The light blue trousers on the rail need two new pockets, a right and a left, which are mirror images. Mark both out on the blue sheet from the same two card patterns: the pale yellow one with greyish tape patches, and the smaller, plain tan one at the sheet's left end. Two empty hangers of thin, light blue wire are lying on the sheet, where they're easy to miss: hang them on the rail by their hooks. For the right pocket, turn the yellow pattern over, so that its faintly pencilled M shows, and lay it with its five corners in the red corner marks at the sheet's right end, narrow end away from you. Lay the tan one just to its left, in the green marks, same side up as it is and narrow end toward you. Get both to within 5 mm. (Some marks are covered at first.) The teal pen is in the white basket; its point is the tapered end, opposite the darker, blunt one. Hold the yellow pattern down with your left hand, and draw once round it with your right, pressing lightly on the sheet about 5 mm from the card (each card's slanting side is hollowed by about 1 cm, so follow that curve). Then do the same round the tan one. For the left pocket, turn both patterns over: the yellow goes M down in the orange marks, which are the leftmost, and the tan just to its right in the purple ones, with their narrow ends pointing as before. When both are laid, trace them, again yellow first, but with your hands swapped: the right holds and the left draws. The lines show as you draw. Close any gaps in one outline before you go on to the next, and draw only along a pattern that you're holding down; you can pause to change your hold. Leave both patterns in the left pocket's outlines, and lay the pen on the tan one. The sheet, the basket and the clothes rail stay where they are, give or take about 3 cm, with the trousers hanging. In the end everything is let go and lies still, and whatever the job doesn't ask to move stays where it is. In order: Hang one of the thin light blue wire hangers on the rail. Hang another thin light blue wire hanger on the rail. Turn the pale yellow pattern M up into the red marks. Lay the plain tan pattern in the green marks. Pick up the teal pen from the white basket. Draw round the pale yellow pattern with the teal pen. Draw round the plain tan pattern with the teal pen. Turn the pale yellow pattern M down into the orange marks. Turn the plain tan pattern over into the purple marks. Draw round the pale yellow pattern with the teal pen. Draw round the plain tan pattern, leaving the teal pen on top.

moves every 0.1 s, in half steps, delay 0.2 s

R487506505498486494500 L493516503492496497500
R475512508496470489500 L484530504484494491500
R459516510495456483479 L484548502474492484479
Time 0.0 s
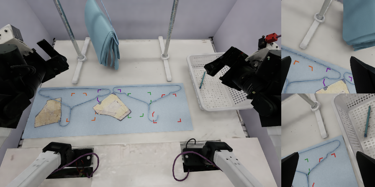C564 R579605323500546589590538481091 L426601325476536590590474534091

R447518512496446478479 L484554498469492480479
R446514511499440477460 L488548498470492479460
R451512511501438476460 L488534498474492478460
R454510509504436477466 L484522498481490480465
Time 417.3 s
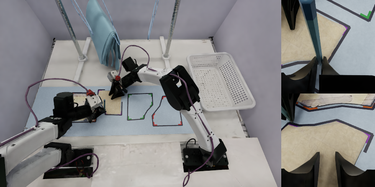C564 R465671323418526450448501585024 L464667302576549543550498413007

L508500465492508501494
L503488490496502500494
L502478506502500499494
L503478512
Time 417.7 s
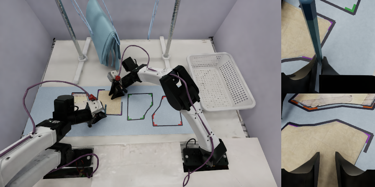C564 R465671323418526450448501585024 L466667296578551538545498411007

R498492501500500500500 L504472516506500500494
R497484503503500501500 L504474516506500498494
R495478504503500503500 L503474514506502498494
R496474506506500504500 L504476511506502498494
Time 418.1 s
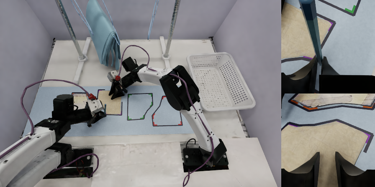C564 R465671323418526450448501585024 L465665297577551538545498411007

R495468509506500504500 L504476509506502498494
R493462509507500506500 L504476509506504498494
R493462509507500506500 L504478509506504498494
R493458509507500506500 L504478509505504496494
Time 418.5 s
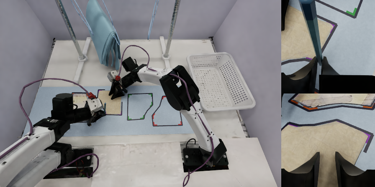C564 R465671323418526450448501585024 L465664298577550539545499411007

R493456509507500506500 L505478507505504496494
R493456509509500505500 L504480505503504497494
R493456509509500505500 L506480504505504496494
R493456509507500506500 L507480506505504496494
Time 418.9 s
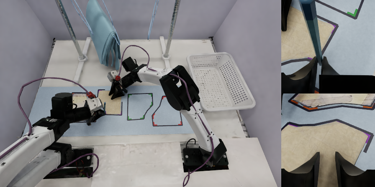C564 R465671323418526450448501585024 L465663298577550539546499411007

R493456509507500506500 L506480504505504496494
R493456509507500506500 L506482504505504496494
R492456507507500506500 L506484504505504496494
R493456509507500506500 L505488502503504497494
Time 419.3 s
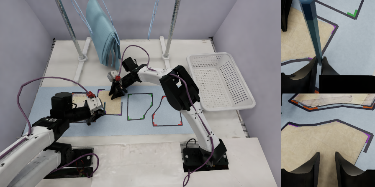C564 R465671323418526450448501585024 L465663298577550539546499411007

R493456509507500506500 L504494500
R493456509507500506500 L504496499
R493456509507500506500
R493456509507500506500
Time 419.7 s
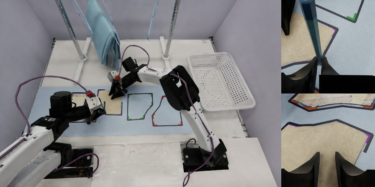C564 R465671323418526450448501585024 L466661299578548539545500411007

R493456509509500505500
R492456507509500505500
R489448511509500505500
R488438513507500508500
R491436514507500508500
R489438515507500508500
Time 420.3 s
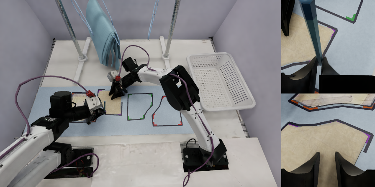C564 R465671323418526450448500585024 L466660299579548539544500410007

R488440513509500507500
R488438513507500508500
R488438513507500508500
R488438513507500508500
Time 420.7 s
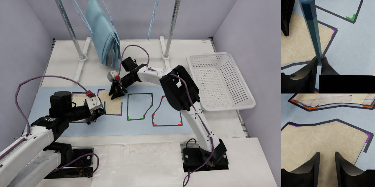C564 R465671323418527450448501585024 L466661299579548539544500410007

R487440511508500510500
R488442509509498512500
R488444507507498512500
R490448506507498512500
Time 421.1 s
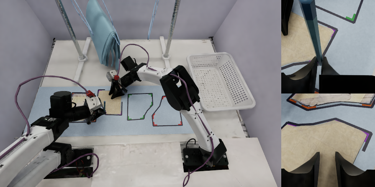C564 R465671324418529451449502586024 L466660299579548539544500410007

R491460504504498511500
R496480500501498508500
R497498497
R500506494
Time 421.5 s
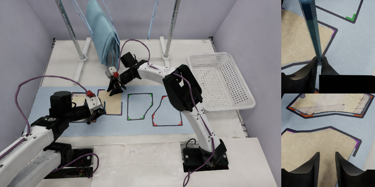C564 R464664326417528452449496586024 L466661299579548539544500410007

R502510493
R502512495
R504514494
R504516494
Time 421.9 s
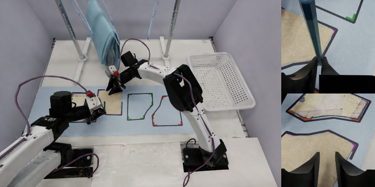C564 R463662326416526452449494586024 L466660299579548539544500410007

R504516494
R505516496
R505516496
R503514497
R503514497
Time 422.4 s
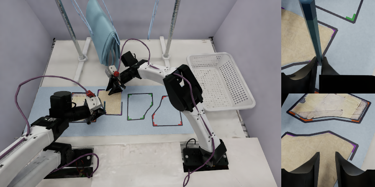C564 R463662326416525451448494585024 L466660299579548539544500410007

R503512497
R502510499
R502510499
R500506500
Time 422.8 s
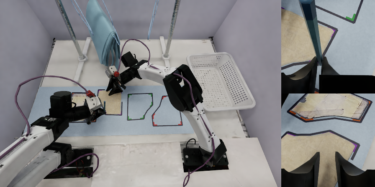C564 R463662325417525451448494585024 L466660299579548539544500410007

R500506500
R503490503501510491500 L494496517499494498494
R506472509503522486500 L488492535500488494494
R503456529506538483500 L483484556500482489494
R494424556516552487500 L482470574504478483494
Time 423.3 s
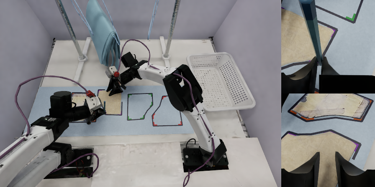C564 R464664324417526451449498586024 L466661299578549539545500411007

R484394562526560494500 L486462579508478482494
R483394554527564498500 L486456579510480481494
R484410534523566499500 L486460574507482480494
R484426526520568503500 L485464571505482481494
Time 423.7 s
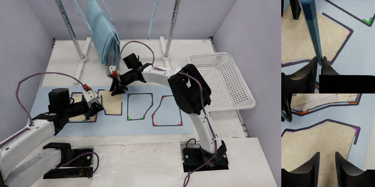C564 R467663327413536467467504594024 L462662306575548546555494417007

R485436521517570506500 L484468569505484481494
R487436520519574510500 L486468568505484481494
R487432520519576516500 L487468570505484481494
R488426518521576520500 L489468569505484481494
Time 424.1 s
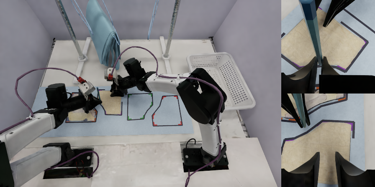C564 R467661324410544491492503600024 L458661315572544553563489424007

R491426516520576524500 L489466571505486479494
R496426517520578529500 L489468571505484479494
R501428514519578531500 L490468573505486479494
R507428512518580536500 L491468570505486481494
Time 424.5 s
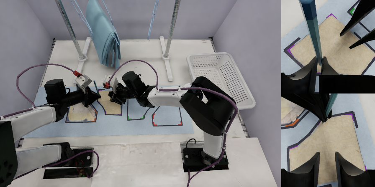C564 R468663319412546514516500599024 L456661321570542558569483429007

R513428512519580538500 L489468571505486481494
R517426510518580540500 L489468571507484480494
R526428511516578541500 L487470570507484480494
R532428509517578543500 L485472571505484481494
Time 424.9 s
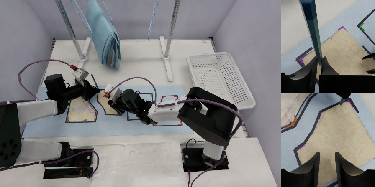C564 R470667312420543542545497589024 L454660331568537563573475436007

R535434508516570541500 L484486558505488485494
R534442504516562541500 L486502546505490491494
R521460509513544532500 L490514530507494495494
R510474513511528523500 L495514521507496497494
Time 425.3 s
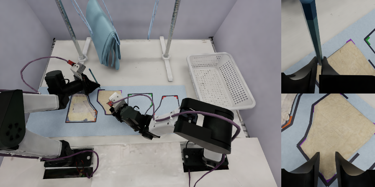C564 R474667307431536563567498574024 L452660338567534567575468442007

R502490516508516516500 L495508519510498498494
R501502513506510510500 L496502517510498498494
R500496511506508509500 L496500512508498499494
R500490511506508510500 L497496510508498499494
